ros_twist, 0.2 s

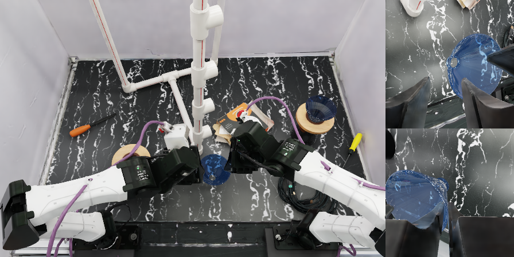R 177 -66 163, 42 42 -80, 16 -90 -40, 4. L 160 34 182, 64 -39 -66, -15 -91 39, 40. Camera -171 20 976, 50 2 -86, 1 -100 -2

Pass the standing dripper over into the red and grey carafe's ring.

right_twist: {linear: {x: 0.000, y: 0.002, z: 0.001}, angular: {x: 0.00, y: 0.00, z: 0.00}}
right_gripper: {position: 0.000}
left_twist: {linear: {x: 0.007, y: -0.014, z: -0.022}, angular: {x: 0.01, y: 0.00, z: 0.00}}
left_gripper: {position: 0.040}
